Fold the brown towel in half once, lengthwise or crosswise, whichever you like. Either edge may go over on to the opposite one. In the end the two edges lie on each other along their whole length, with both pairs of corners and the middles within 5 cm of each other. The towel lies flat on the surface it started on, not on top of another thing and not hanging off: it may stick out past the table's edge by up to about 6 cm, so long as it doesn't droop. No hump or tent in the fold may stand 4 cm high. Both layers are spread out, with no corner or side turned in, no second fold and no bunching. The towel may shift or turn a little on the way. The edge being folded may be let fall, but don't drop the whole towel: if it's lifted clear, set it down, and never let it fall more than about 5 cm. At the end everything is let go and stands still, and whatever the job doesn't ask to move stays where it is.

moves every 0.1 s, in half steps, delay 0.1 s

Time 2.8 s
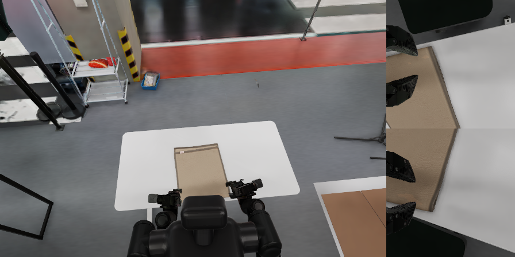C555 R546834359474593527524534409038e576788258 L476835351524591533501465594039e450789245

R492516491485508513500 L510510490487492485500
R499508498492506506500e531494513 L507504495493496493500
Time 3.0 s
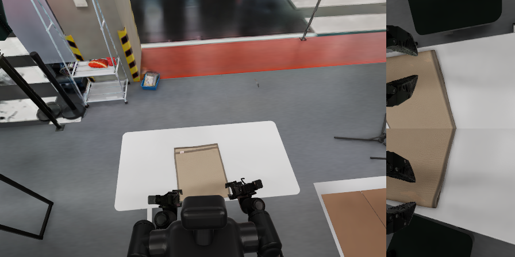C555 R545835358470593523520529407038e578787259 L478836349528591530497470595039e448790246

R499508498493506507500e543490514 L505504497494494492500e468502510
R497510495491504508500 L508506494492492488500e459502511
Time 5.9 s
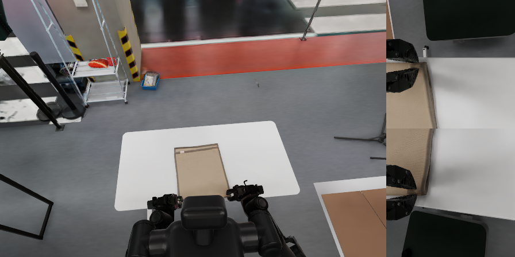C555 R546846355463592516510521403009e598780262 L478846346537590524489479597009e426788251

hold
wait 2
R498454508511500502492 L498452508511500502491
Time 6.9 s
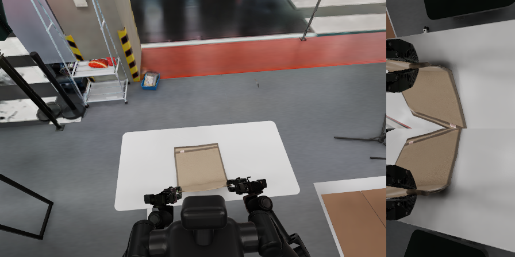C555 R544818368461583539509545411009e602778263 L476818359534582547489454588009e423788255

R492402583527500504492 L493404582527502504491
R490412592524500503492e513502576 L490412592521500503491
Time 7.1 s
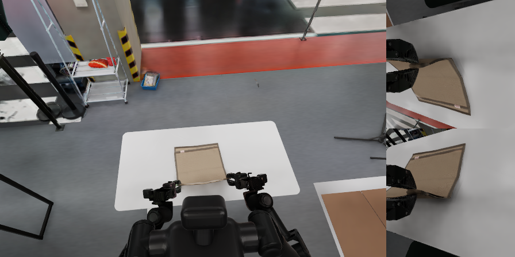C555 R543809375460579546508553416009e602778269 L475809367534578553491447584009e422789261

R490420599519500504492e513498590 L490418602520500501491
R490446592513498501492 L488442596514500500491e487498594
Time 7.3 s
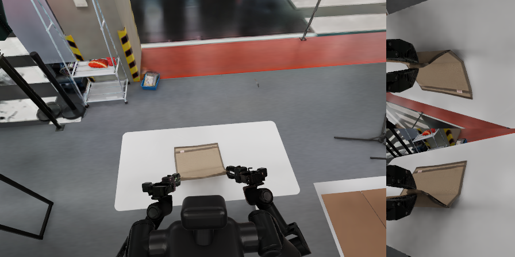C555 R543801385459576551507559419009e603779276 L474802376534574558491442581009e422790269

R490466582507498500492 L489464583508500502491e484492586
R489478576 L490472577
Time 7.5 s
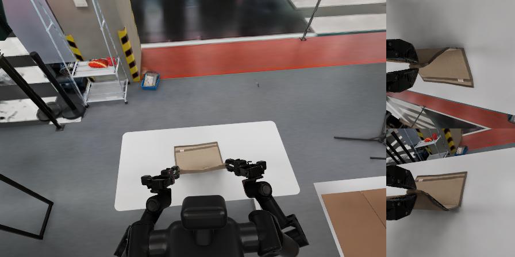C555 R542798393459574553508560421009e602779285 L473799384534573560491440579009e421789277

R495482552 L495480552
R495492552e506484552 L494490555
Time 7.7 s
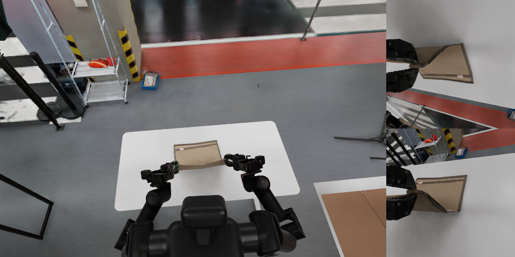C555 R541796398459574553508561421009e602778291 L473797390533573560491439579009e421789283

R494502565e503482561 L494500565e486482558
R492504576 L491500579e483478567
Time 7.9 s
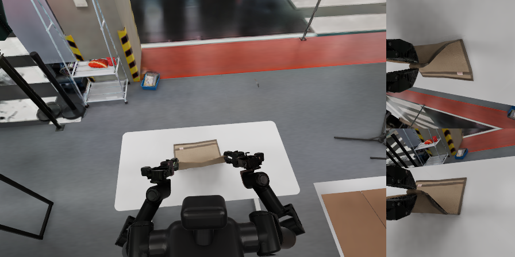C555 R541797404459574553508561421009e602777296 L472798396534573560490439579009e420788288

R492502552 L493498553
R492508549497500499492 L493504551498500501491
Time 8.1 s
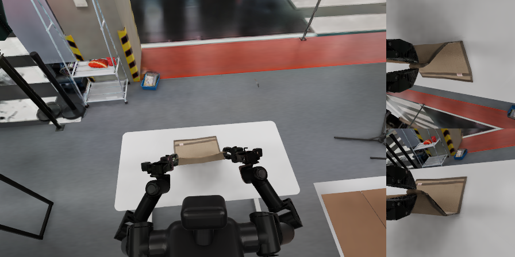C555 R540797410459574553508561421009e600776301 L471798402533573560491439579009e420786293

R493518561494500499492 L493516561494500499491
R491522572493500500492 L492520573494500499491
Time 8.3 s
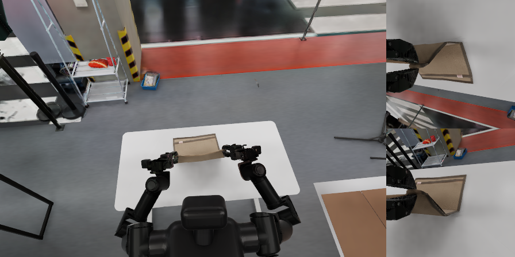C555 R539799416460576551508559420009e598776306 L471800407533574558491441580009e420785297

R493512551 L493510551e493480543
R493518546498500501492e491482540 L496516547497500499491e493478539
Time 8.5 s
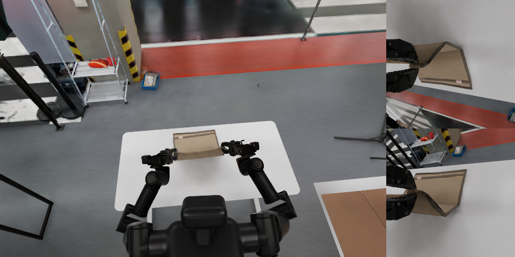C555 R539801421460577550508557418009e596774311 L470802413534575557490442581009e420783301

R490532553496500501492e486482546 L494530555496500501491
R492540559492500498492 L494538562493500500491
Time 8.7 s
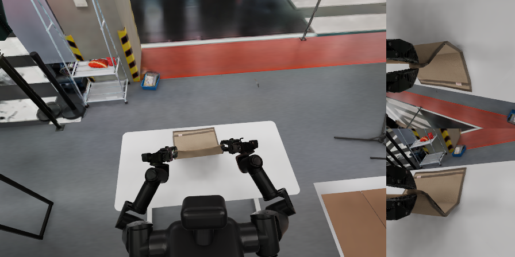C555 R538805426460578549508556417009e595773315 L469806418534576556490444582009e420781305

R493522543 L498522543
R494528538496500501492 L497526538496500501491
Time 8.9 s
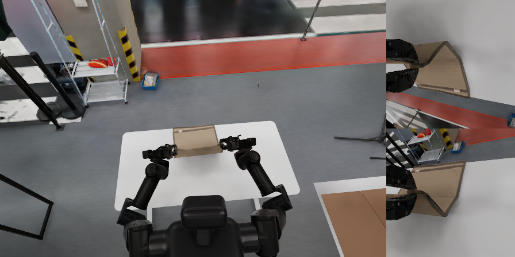C555 R538808431460579547508554416009e592772320 L469809422534577554490446583009e422780309

R495544542494500499492 L498544543494502499491
R494552545493500500492 L496550544492502498491
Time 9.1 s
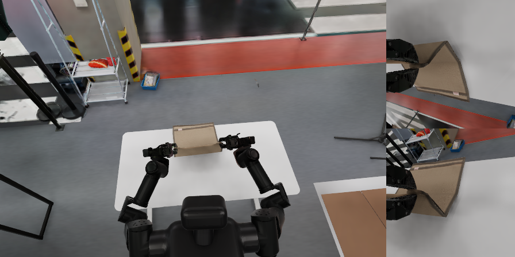C555 R537813434460580545508552415009e590770323 L468814426534578552490448585009e423779312

R494534533 L497534531
R497530524496500501492 L500526524496500501491
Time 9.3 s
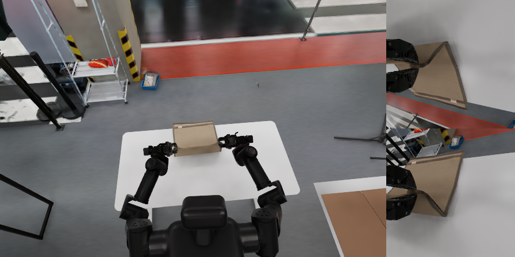C555 R537818438460581543508550414009e587769326 L468818429535579550490450586009e424777314

R498530518494500499492 L501530519
R499530516 L501528516497500499491
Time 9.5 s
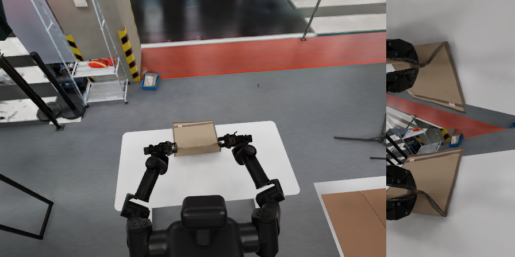C555 R537821440460582542509549413009e585768328 L468821431534580549490451587009e425776316

R498524511496500501492 L501524512496500498491
R499528506 L503520508
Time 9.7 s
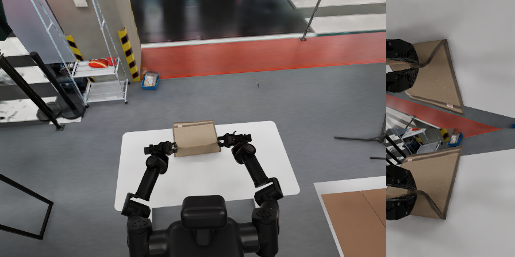C555 R536822442460581542508549413009e584767330 L467823433535580549489452587009e426776317

R500530500494500499492 L505518504496502501491e496488512
R499530496493500497492 L504518502e495488513
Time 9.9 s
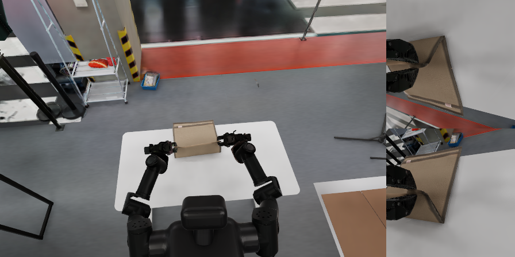C555 R537824442460582541508548413009e582766331 L468826433535581548489453588009e426775319

R497524499 L501514504
R498522501 L501514504498500501491
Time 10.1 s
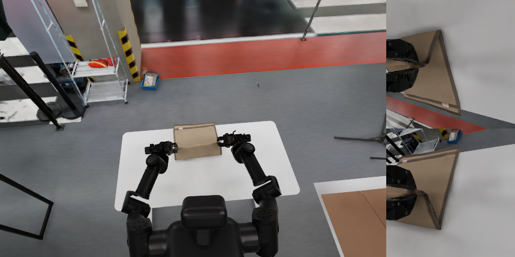C555 R536825443461583540508547412009e582766332 L468827434535581547490453588009e426774319

R499522498496500501492 L501514504
R501518497 L502508503
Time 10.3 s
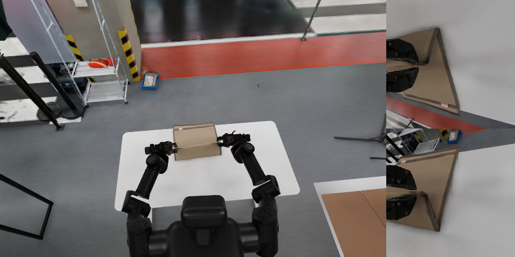C555 R536827443460583540508547412009e581765333 L467828434534581547489454588009e426774320

R501514494 L503504501
R501510494
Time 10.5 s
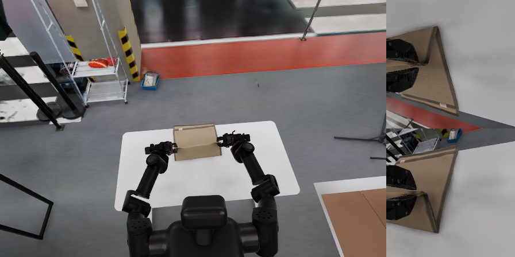C555 R536827444460583540508546412009e580765333 L467829435534581547489454588009e427774320

R501510494
R501510494
R501510494 L504500499
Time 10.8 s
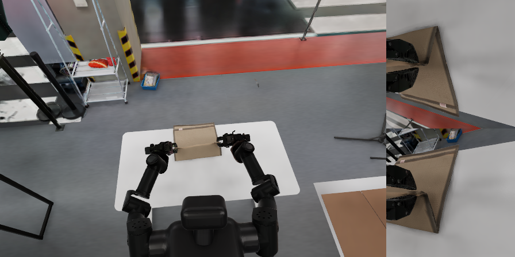C555 R536827443460583540508546412009e580765333 L467829434534582547490454588009e427774320

R499508496
R501506497
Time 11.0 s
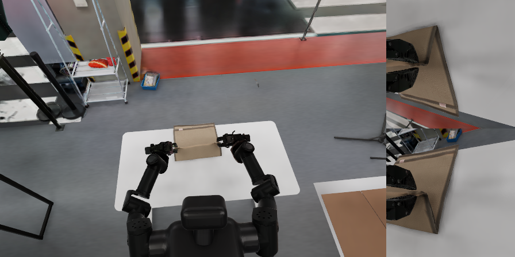C555 R536828443460583539508546411009e580765333 L467829434534582547490454588009e427774320

R501504497
hold
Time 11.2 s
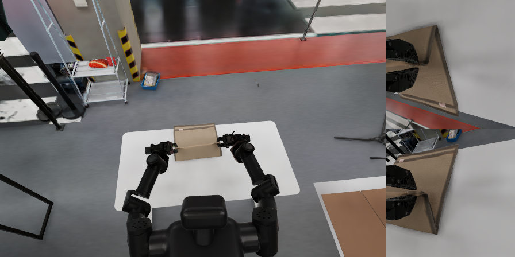C555 R536828443461583539508546411009e580765333 L467829434534582547490454588009e427774320

hold
hold
R503470469504498499492 L504466471503500501491
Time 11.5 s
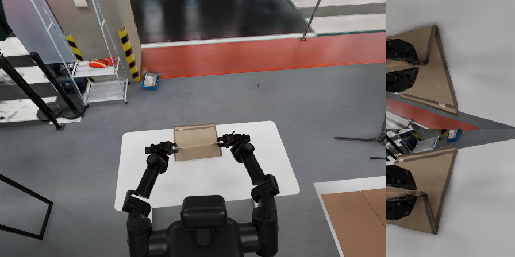C555 R536828443461583539508546411009e581766332 L467829434534582547490454588009e426774320

R506436438507498500492 L508434441507500500492
R505418426514500503492 L508422427512500499491
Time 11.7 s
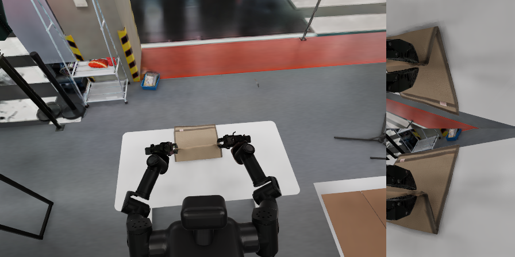C555 R538824436461583540509546412009e586769327 L469823428534581547490453588009e424776315

R503416423515500504492 L506426421513500501491
R504424415514498503492 L508432412513500501491
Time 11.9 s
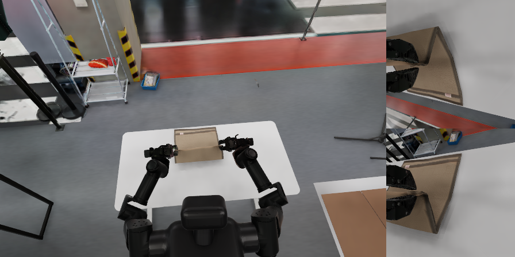C555 R538816428461581543508550414009e592772319 L469815421533579551491449586009e420779309

R506428413514498503492 L510438408512500499491
R506444421511498502492 L508454417510500500491
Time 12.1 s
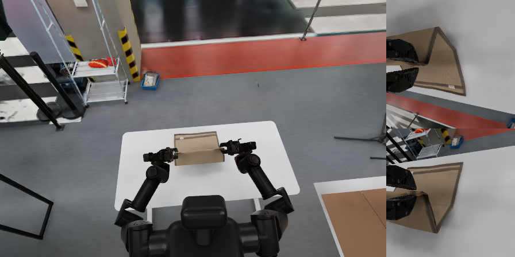C555 R539810419460579546508553416009e597774311 L470809412533577554491446584009e417781302

R506456431510498500492 L508466427509500499491
R505460436510500500492e525510437 L509472431507500500491
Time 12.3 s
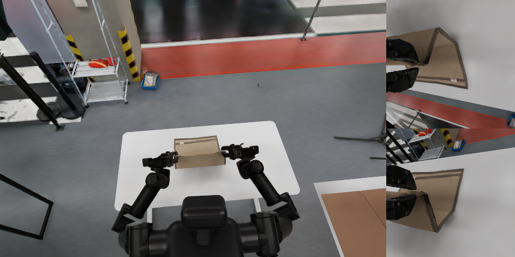C555 R540807412460578548508555417009e601775304 L471806404533576556491443582009e415783296

R504466434511500502492e523508431 L507476429507500500491
R506472431509500503492 L509480428507500500491
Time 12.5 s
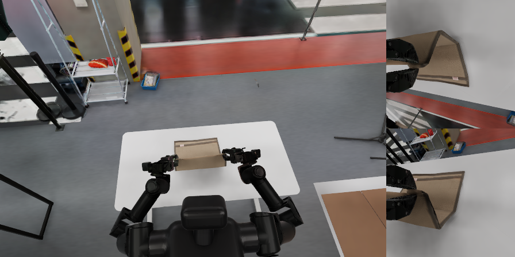C555 R541804405460576551508558419009e603775297 L472803398533574558491441580009e413784291

R506474431508498502492 L510484426507500500491
R506476431510498500492 L511488424507502500491
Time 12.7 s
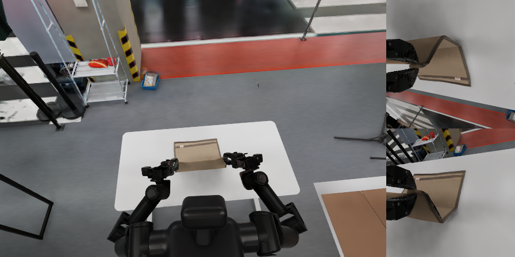C555 R541802398459575552508559420009e606775290 L472801391532573560491439579009e412784285

R507478432511500502492 L513494423507502500491
R506482435508500502492 L509496428
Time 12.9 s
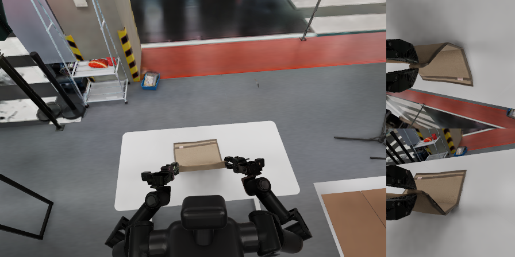C555 R542801391459574554508562422009e608774282 L473800384532571563491436577009e410784279

R503484459506500501492 L509500450502500499492
R503486469507500500492 L504502461503500501491
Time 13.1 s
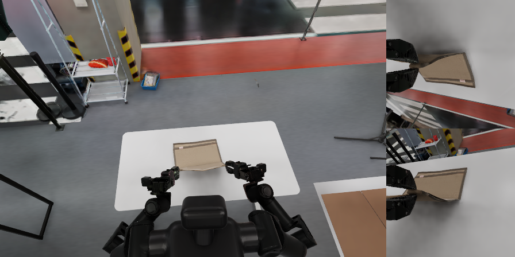C555 R542801385459573554508562422009e609774276 L474800378533571563491436576009e409784274

R505486472508500502492 L501502463
R504486471507500500492 L501502463503500501491
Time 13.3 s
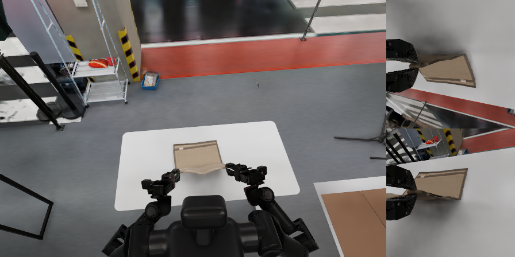C555 R543801382458572555508563423009e610773272 L475800375533570563492435576009e409784271

R507486478506500501492 L501500470
R504486485506500501492 L500502476
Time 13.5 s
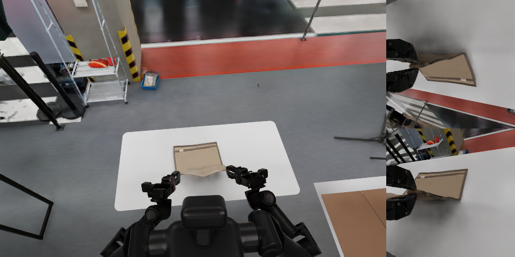C555 R543801379458572556508564424009e610772268 L475800372533569564492434575009e408783268

R505486489e495500475 L499502481503500501491
R502486492507500500492e491502477 L499500484
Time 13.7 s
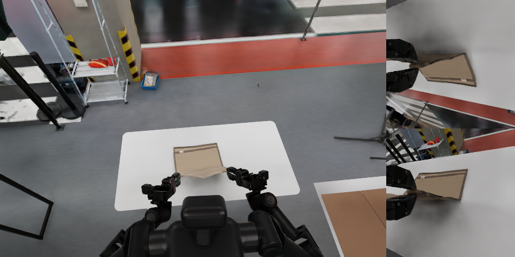C555 R543801377458571556508564424009e610771265 L475799370533569565492434574009e408783266

R503486493506500501492 L498502482
R502486492 L499500484
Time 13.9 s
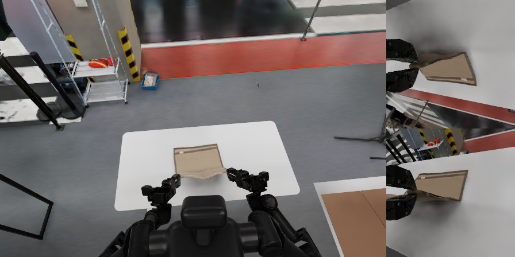C555 R543801375458571556508565424009e610771263 L476800368533569565492434574009e407782264

R503484493506502501492 L498500487
R502486499507502500492 L497500492
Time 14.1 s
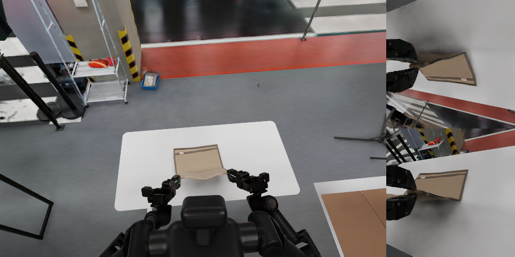C555 R544801374458571557507565424009e609771261 L476800367533569565492434574009e407782263

R501486504 L496500498e505500487
R500486507 L496500501e505502489
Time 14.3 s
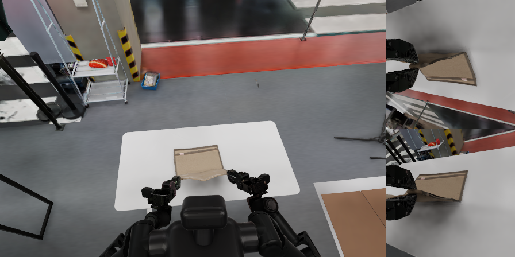C555 R544801374459571557507565425009e609770260 L476800366533569565492434574009e407782263

R500486507 L496500501
R500486507 L494500502
